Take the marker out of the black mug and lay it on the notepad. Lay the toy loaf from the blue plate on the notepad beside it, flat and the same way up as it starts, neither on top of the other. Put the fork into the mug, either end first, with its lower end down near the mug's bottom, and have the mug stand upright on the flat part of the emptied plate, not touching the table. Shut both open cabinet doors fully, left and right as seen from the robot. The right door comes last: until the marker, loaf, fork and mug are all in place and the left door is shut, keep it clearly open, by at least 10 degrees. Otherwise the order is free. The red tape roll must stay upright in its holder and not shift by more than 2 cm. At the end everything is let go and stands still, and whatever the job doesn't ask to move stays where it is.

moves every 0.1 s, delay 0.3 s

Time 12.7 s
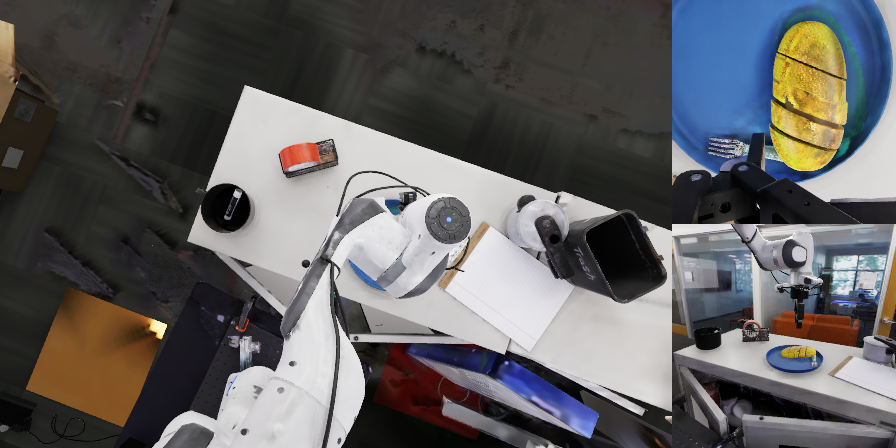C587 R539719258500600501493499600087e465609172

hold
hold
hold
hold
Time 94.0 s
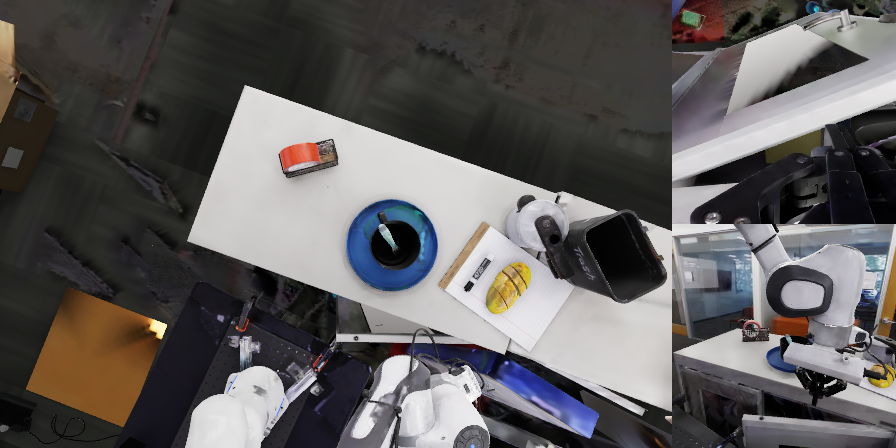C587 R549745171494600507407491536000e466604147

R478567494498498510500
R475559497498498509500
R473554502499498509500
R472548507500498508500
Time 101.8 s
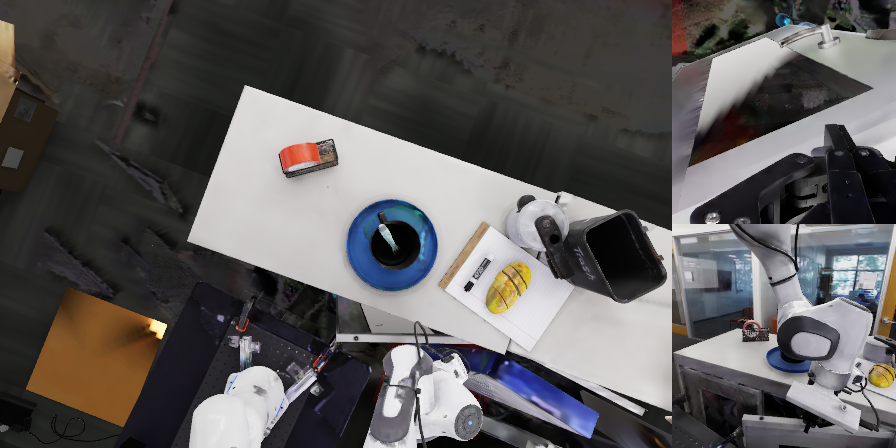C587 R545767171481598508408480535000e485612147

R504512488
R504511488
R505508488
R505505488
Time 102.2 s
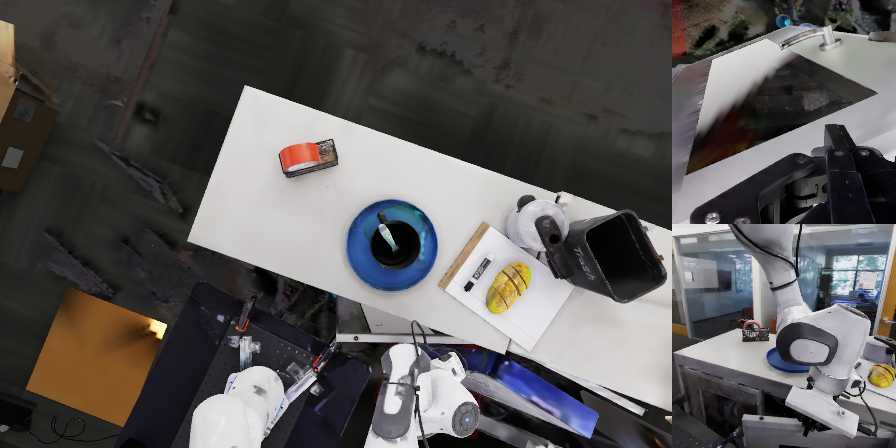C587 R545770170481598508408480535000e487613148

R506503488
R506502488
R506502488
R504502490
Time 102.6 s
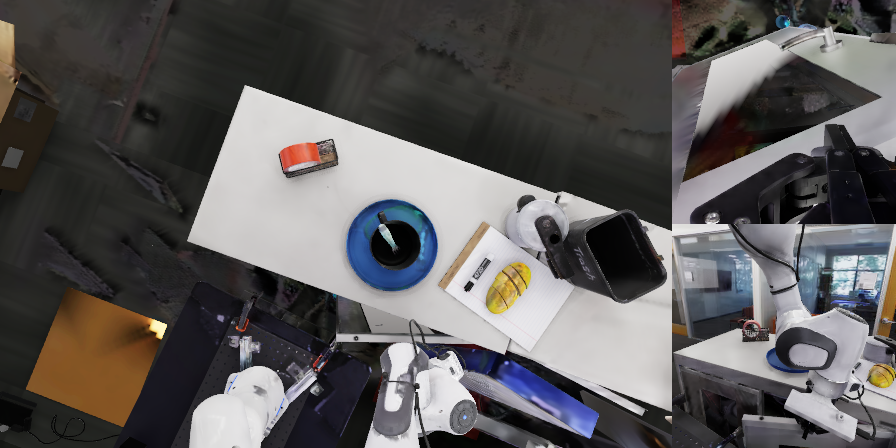C587 R544771170481598508408480535000e488614148

R502502494
R501501497
hold
hold
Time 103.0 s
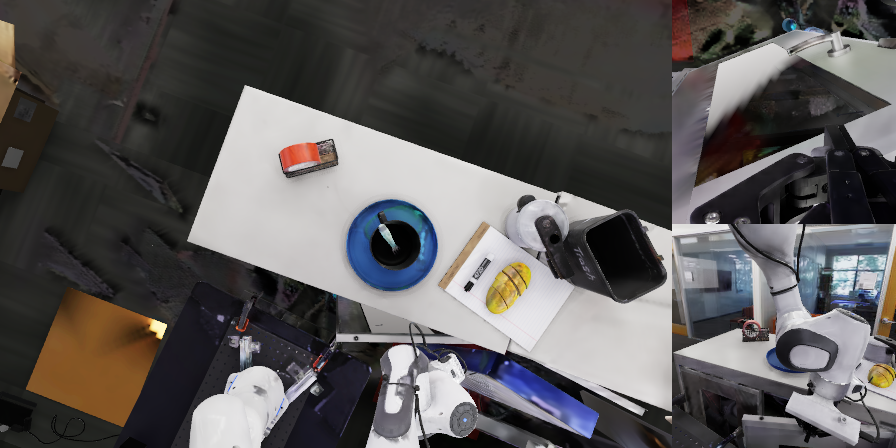C587 R546772168483598507408482535000e488614147

hold
R500500505501500499500
R500500511503500499500
R499500517504500498500
R498500521505500498500
R498500523506500498500
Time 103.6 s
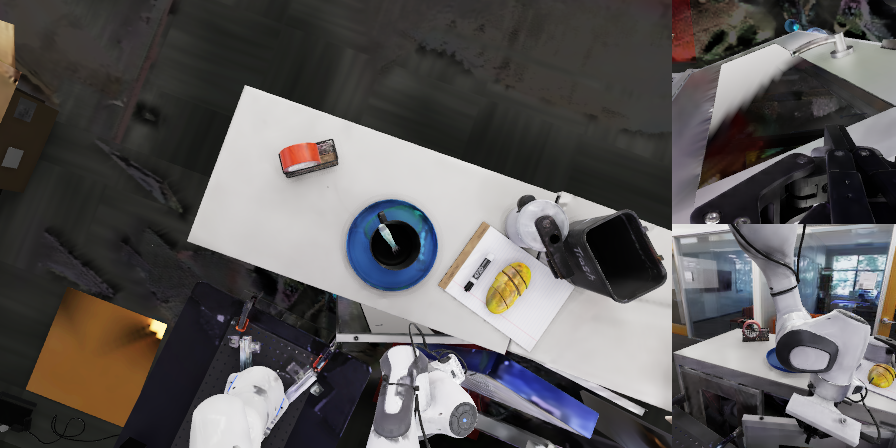C587 R546772168484598506408482535000e489614147

R497500522506500499500
R498500524507499499500
R500500528508499498500
R502500532508499498500
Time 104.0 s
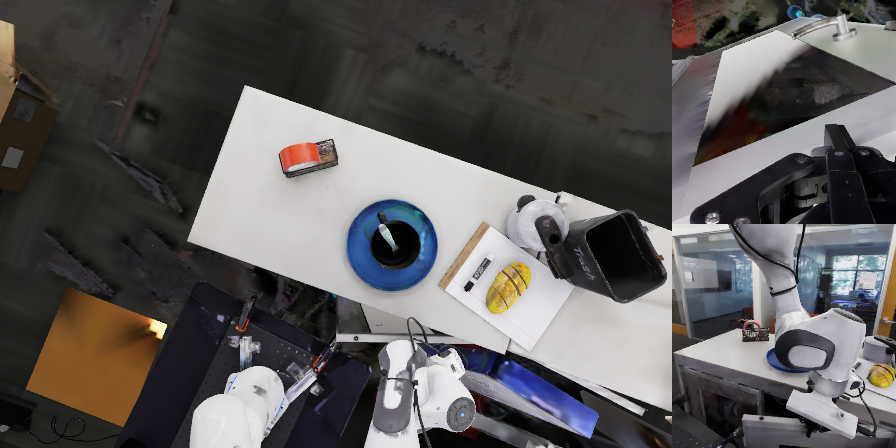C587 R547772173486599509408483535000e489615148

R504500534508499498500
R504500526507499499500
R505500524507499499500
R505501521506499499500
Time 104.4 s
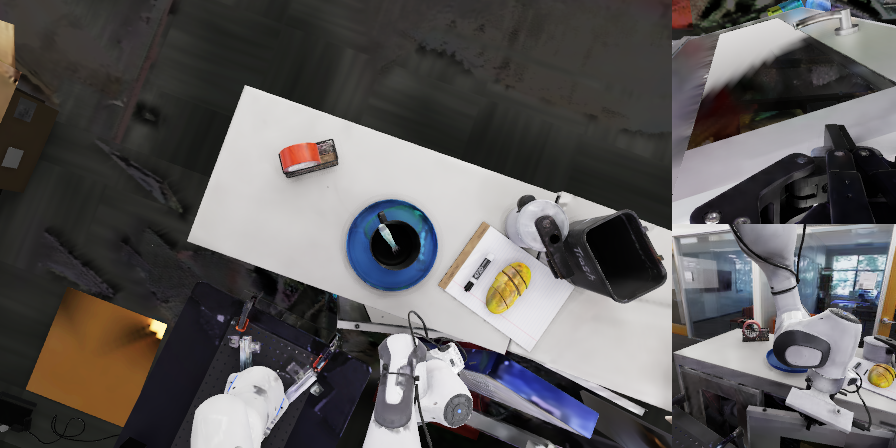C587 R548772181488598515407484534000e490615148

R505501519506499499500
R504501516505499499500
R504500515505499499500
R504500514505499499500
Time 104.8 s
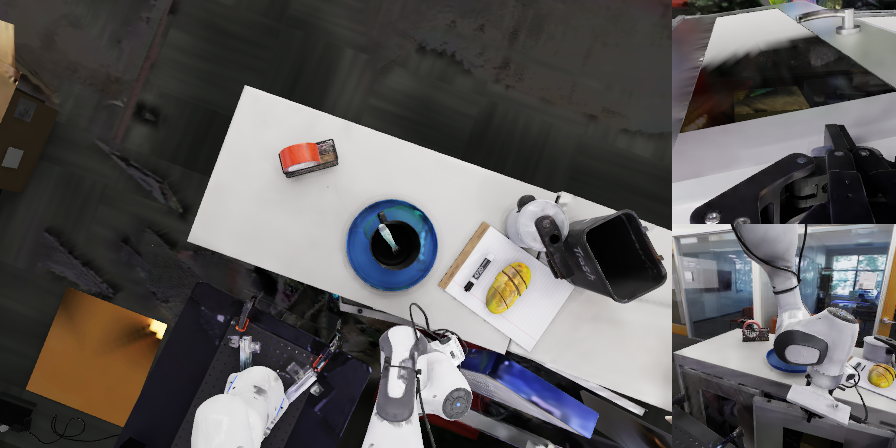C587 R549772186489598519407483534000e491616148

R503500514505499499500
R503500515505499499500
R503500515505499499500
R503500513504499499500
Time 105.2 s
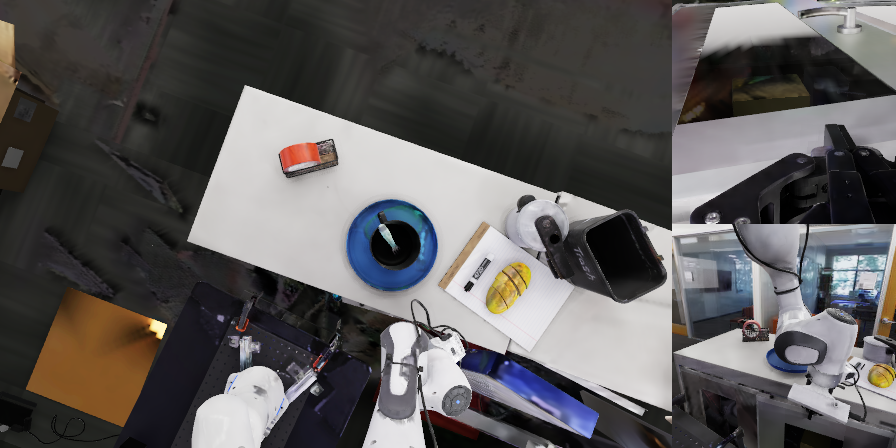C587 R550773189490597521407483533000e492617148

R502500510503498500500
R502499507503498500500
R501499506
R500499505
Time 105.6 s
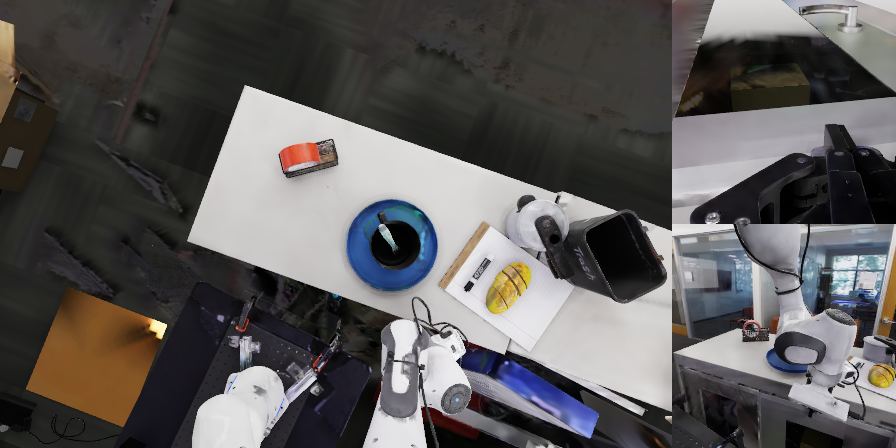C587 R550773192491597523407484533000e493618148

R500499505
R500499505
R500499505
R500499505
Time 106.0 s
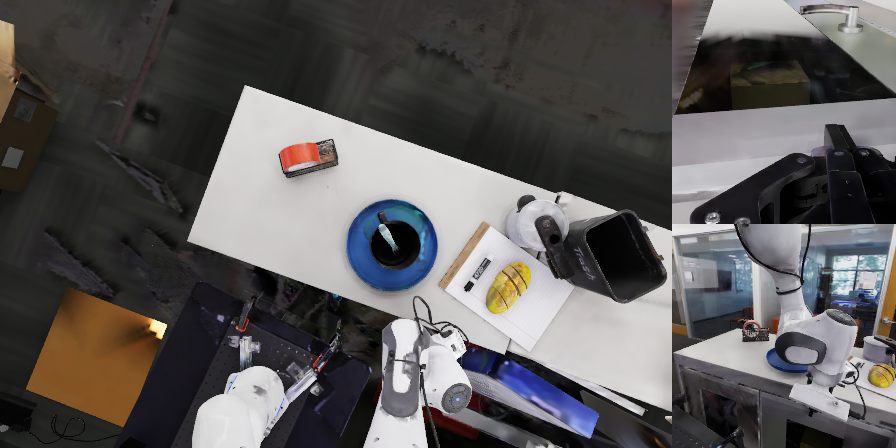C587 R551773192491597524407484532000e493618148

R500499504
R500499504
R500499504
R500499504
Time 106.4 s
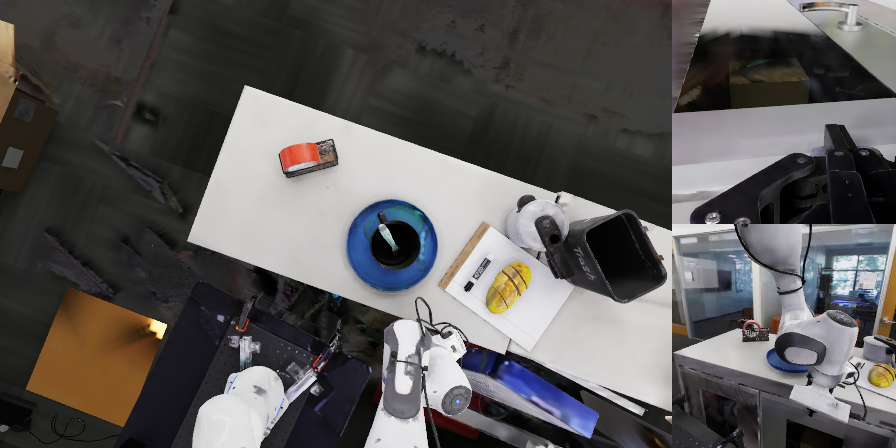C587 R551773192491596525406483531000e493618148

R500499504
R500499506
R501499507
R501499509
R502499510
R502499510
R502499510
R502499510
R502499510
R502499510
R502499510
R502499510
R502499510
R502499510
R502499510
R502499510
R502499510
R502499510
R500499504
R498499499
R496499493
R494499488
R491495481499500500500
R489491474497501500500
R486480468494501499500
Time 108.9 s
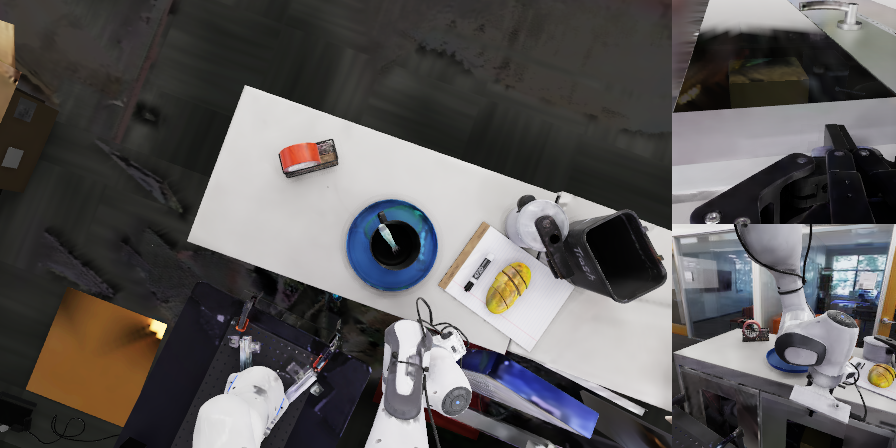C587 R551773192491596526406483531000e494618147

R484467464492501498500
R484449465489501497500
R484435468486501496500
R485425473485502496540
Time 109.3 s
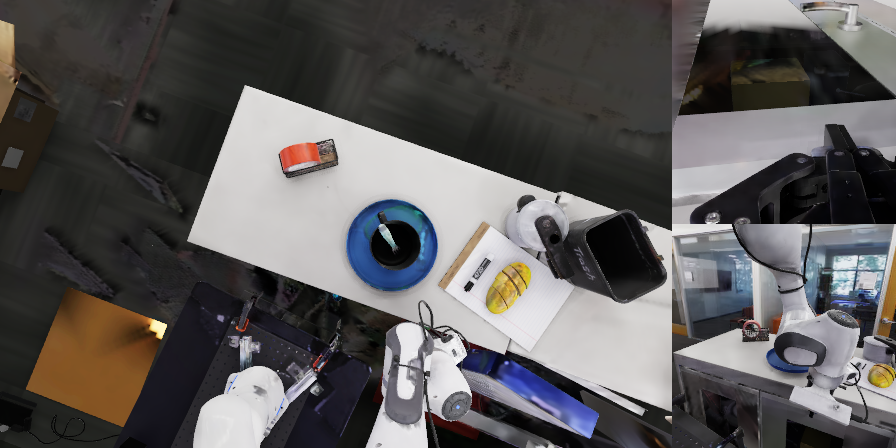C587 R551771190492596526406483531000e491617146

R484421478484503495540
R485421480484503495540
R485424480484504495540
R487438480486504495540
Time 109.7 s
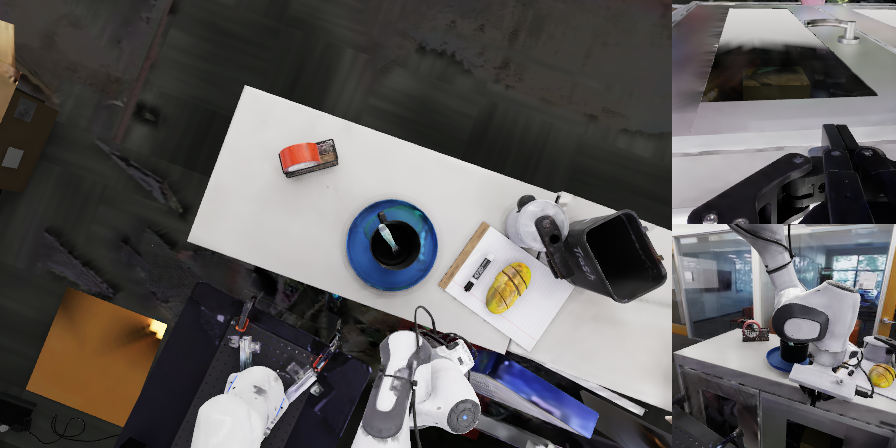C587 R551755187494598518406488531008e477608148

R489451480489504496540
R491471482492504497540
R492487482494503499536
R493497483495503499526
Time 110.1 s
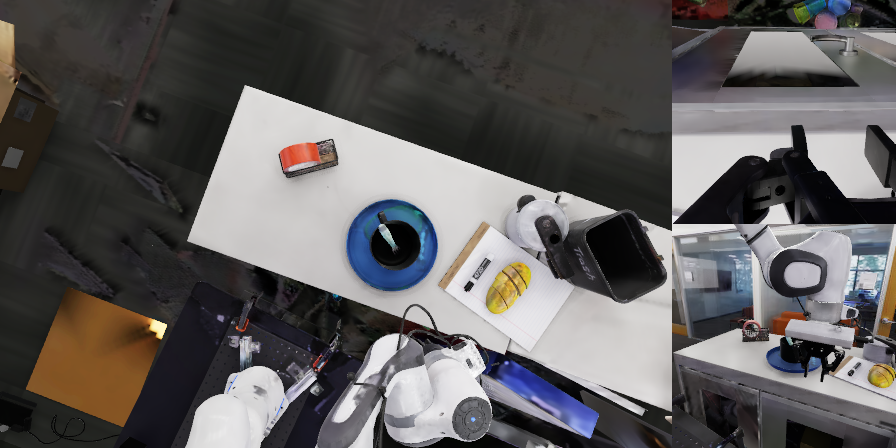C587 R549734187498600507405496532047e459602149

R494501484496503500516
R494502484496503500506
R494502484496503500500
R495501486497502500500
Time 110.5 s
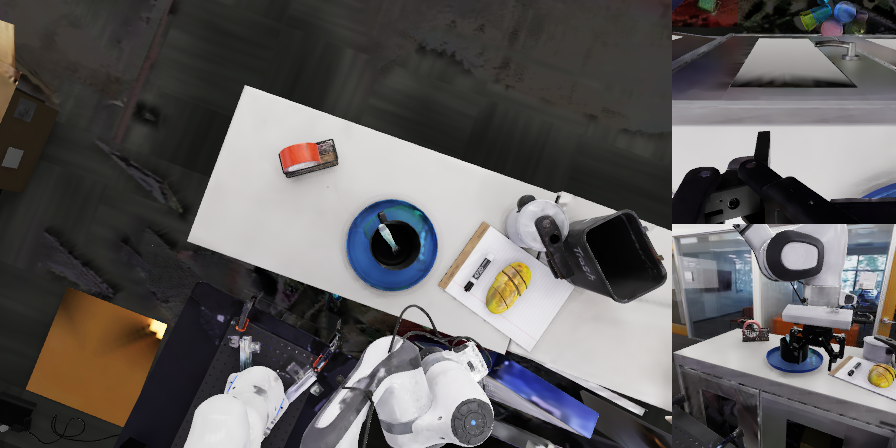C587 R549728186500600504406499533088e453601149

R496500489
R497498494
R498497498
R498497501
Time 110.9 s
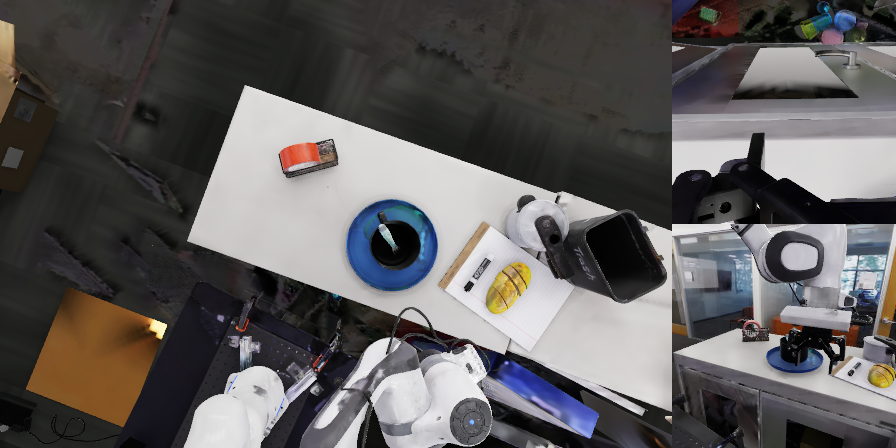C587 R548729183499600501406499534087e453601149

R499499501
hold
hold
hold
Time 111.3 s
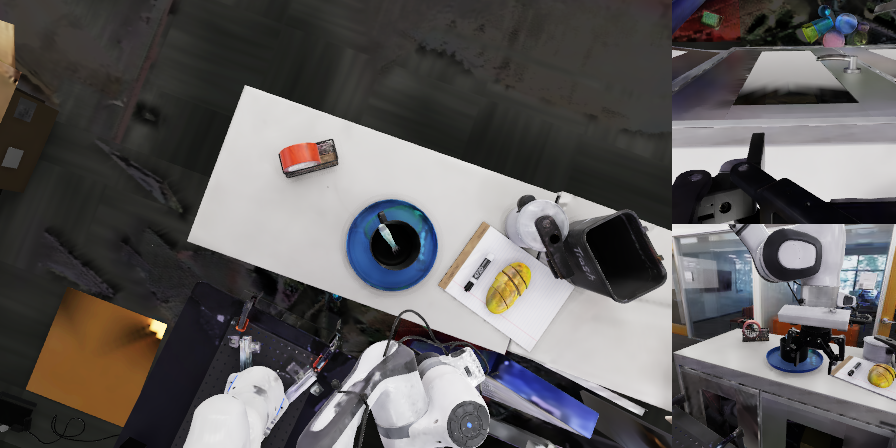C587 R547729182500600500406500535087e451601149

hold
hold
hold
hold
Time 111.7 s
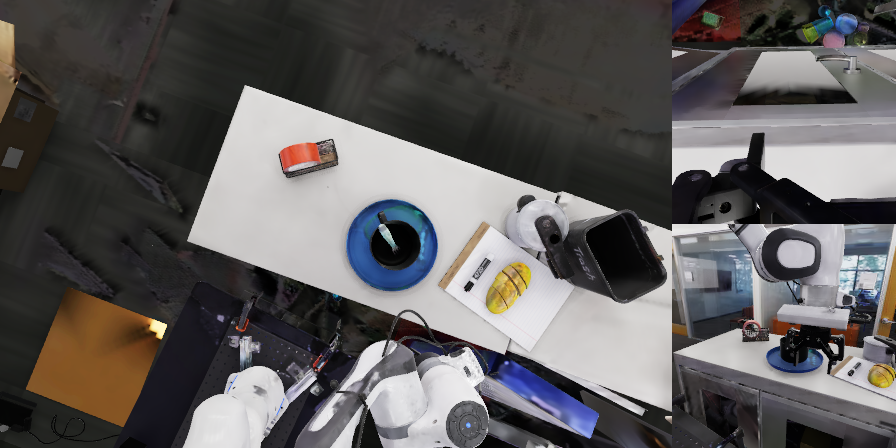C587 R547728182500600500406500535087e451601149

hold
hold
hold
hold
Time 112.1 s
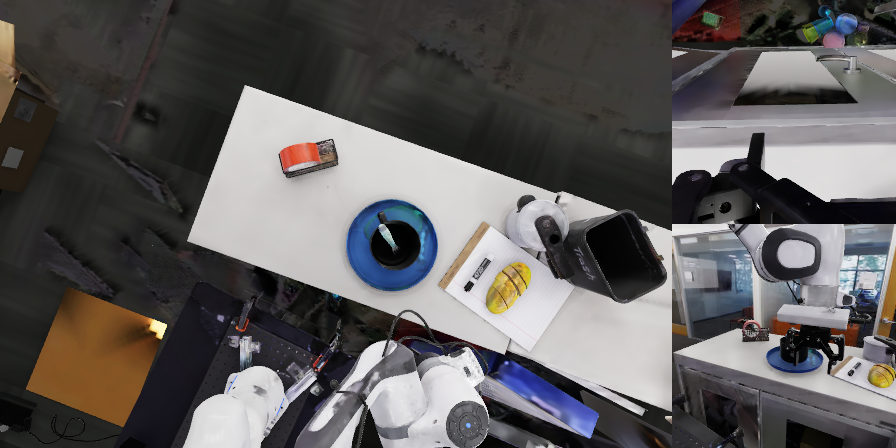C587 R547728182500600500406500535087e451601149

hold
hold
hold
R502499501
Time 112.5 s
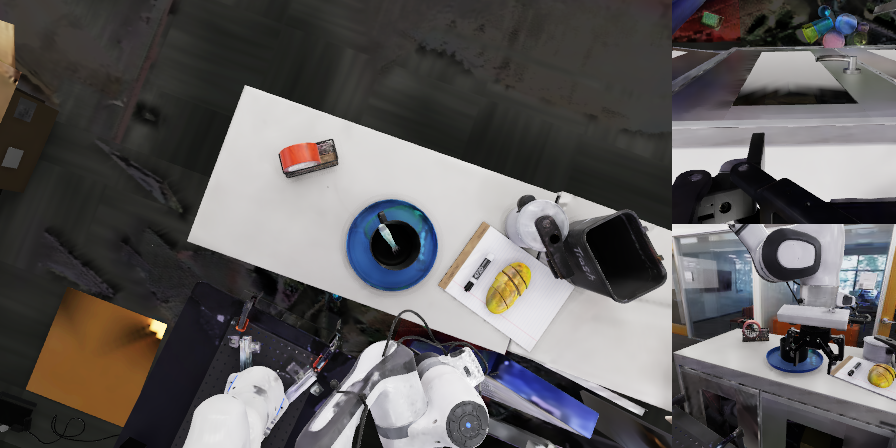C587 R547729182500600500406499535087e451601149

R502499501
R502499501
R502499501
R502499501
done
